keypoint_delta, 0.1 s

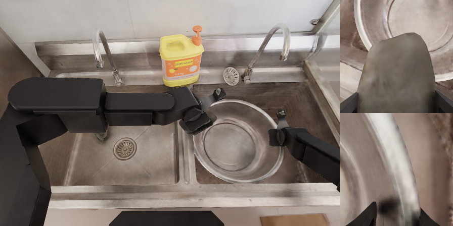R 437 740 296, 17 93 33, 98 -17 -5, 34. L 84 540 289, 33 92 23, 43 7 -90, 69. Camera 836, -2 87 50, 100 2 0

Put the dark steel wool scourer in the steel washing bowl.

R496500500501498502491502504 L531513497494500492510504489
